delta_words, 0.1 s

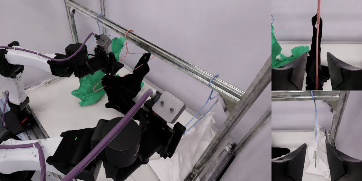R 111 346 259, 73 1 68, 68 2 -73, 44. L -60 434 647, 73 2 69, 69 1 -73, 43. Camera 820, 3 68 73, 100 -4 0

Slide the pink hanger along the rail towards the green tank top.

R left 2 tipaway 0 L right 1 near 1 tipaway 0 open 1
